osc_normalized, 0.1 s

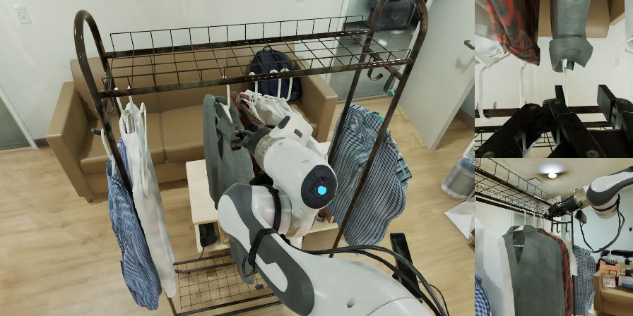R 699 -1 937, 93 11 -34, -12 99 0, 40. Camera 98 157 1426, 71 -16 -69, -22 -98 0

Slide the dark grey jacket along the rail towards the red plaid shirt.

[0.000, 0.000, 0.000, 0.000, 0.000, 0.000, 0.09]
